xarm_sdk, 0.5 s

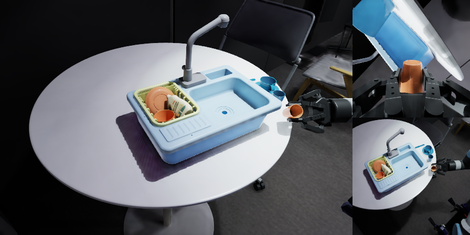R 532 -156 59, 55 83 1, -59 40 -70, 34. Camera 314 459 507, 60 -46 -65, -61 -79 1
arm.set_servo_cartesian([532.3, -155.6, 58.9, -88.9, 45.6, -32.9])
arm.set_gripper_position(339)

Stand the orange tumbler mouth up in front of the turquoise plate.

arm.set_servo_cartesian([560.8, -171.9, 37.9, -13.6, 88.4, 42.1])
arm.set_gripper_position(0)
